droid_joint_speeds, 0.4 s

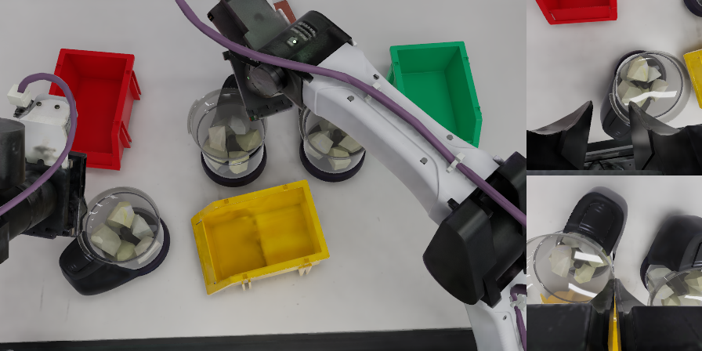R joints 41 126 120 -60 9 19, 384 12 142, 42 16 -89, 33 -94 -1, 3. L joints -11 55 53 -50 0 -1, 232 262 175, 58 -10 -81, -18 -98 0, 40. Camera -1 13 868, 36 0 -93, -1 -100 0

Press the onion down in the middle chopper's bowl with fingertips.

[0.00, 0.05, -0.02, 0.02, 0.01, 0.00, 1.00, 0.00, 0.00, 0.00, 0.00, 0.00, 0.00, 0.53]
